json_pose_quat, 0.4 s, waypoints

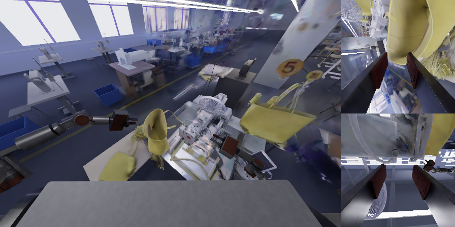R 450 -339 261, 64 77 0, -77 64 0, 43. L 529 269 373, 45 -69 -57, -27 51 -82, 31. Base. Camera 59 -3 932, 70 0 -71, -1 -100 0
{"right": {"position": [0.450, -0.339, 0.261], "rotation": [0.640, -0.299, 0.640, 0.301], "gripper": 0.043}, "left": {"position": [0.529, 0.269, 0.373], "rotation": [0.142, -0.230, 0.857, -0.439], "gripper": 0.031}, "base": [0.000, 0.000, 0.000]}

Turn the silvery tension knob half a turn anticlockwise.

{"right": {"position": [0.480, -0.316, 0.248], "rotation": [0.639, -0.298, 0.643, 0.299], "gripper": 0.042}, "left": {"position": [0.530, 0.268, 0.373], "gripper": 0.029}, "base": [0.000, 0.000, -0.001]}
